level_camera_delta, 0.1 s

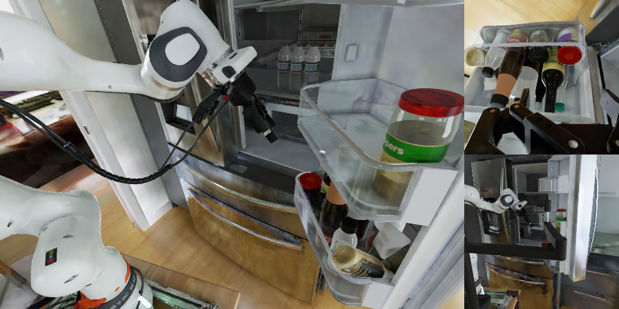R 73 290 492, 56 81 -16, 8 14 99, 89. Camera 862, -6 57 82, 99 11 0

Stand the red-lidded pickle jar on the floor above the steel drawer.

R493452441498517486500
